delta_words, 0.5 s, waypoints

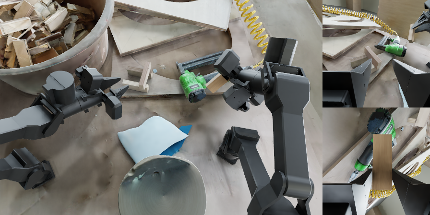R 219 549 340, -26 76 60, -75 -54 37, 30. L -113 562 315, 74 32 59, 65 -16 -74, 39. Camera 715, 2 92 39, 100 -2 0

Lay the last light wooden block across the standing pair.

R left 100 down 1 away 59 tipaway 11 ccw 18 tipleft 4 close 11 L tipaway 0 close 1
